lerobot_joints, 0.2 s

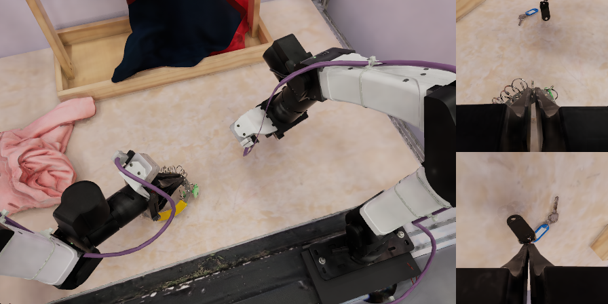R joints 14 81 50 -39 -7 -94, 305 -246 77, 29 20 -94, 89 30 34, 1. L joints -46 95 13 75 18 3, 222 8 93, 44 -89 -11, -90 -44 -2, 6. Camera -118 3 724, 50 -15 -85, -30 -95 -1
{"right_j1.pos": 13.9, "right_j2.pos": 81.1, "right_j3.pos": 50.3, "right_j4.pos": -39.4, "right_j5.pos": -7.0, "right_j6.pos": -94.2, "right_grip.pos": 2, "left_j1.pos": -45.9, "left_j2.pos": 94.5, "left_j3.pos": 13.2, "left_j4.pos": 74.8, "left_j5.pos": 17.9, "left_j6.pos": 3.3, "left_grip.pos": 7}

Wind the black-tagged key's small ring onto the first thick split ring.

{"right_j1.pos": 15.2, "right_j2.pos": 85.3, "right_j3.pos": 60.5, "right_j4.pos": -52.9, "right_j5.pos": -14.6, "right_j6.pos": -85.3, "right_grip.pos": 0, "left_j1.pos": -48.4, "left_j2.pos": 93.8, "left_j3.pos": 12.7, "left_j4.pos": 74.6, "left_j5.pos": 11.9, "left_j6.pos": 2.3, "left_grip.pos": 0}
